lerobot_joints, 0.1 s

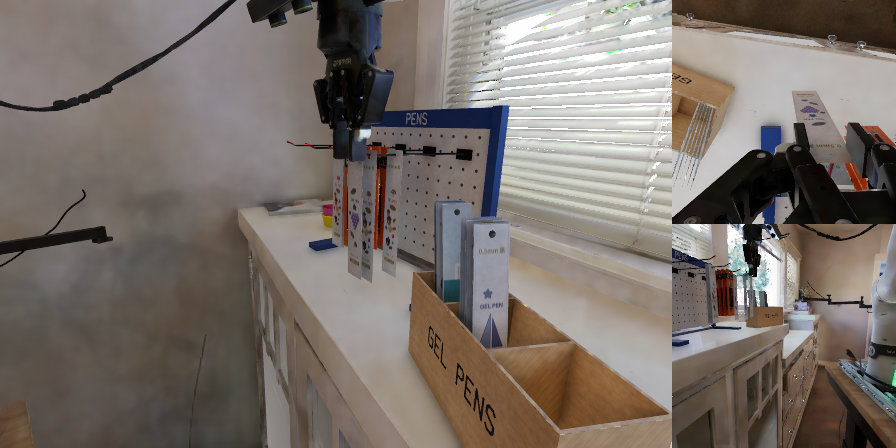R joints -17 -10 2 -111 -1 102 -2, 494 -133 237, 0 -1 -100, 21 98 -1, 33. Camera 163 -463 272, 66 70 -27, 73 -68 0
{"j1.pos": -16.7, "j2.pos": -10.2, "j3.pos": 2.0, "j4.pos": -111.4, "j5.pos": -0.6, "j6.pos": 102.1, "j7.pos": -2.1, "grip.pos": 37}

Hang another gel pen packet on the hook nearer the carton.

{"j1.pos": -16.4, "j2.pos": -10.3, "j3.pos": 2.0, "j4.pos": -111.4, "j5.pos": -0.4, "j6.pos": 101.6, "j7.pos": -1.2, "grip.pos": 22}
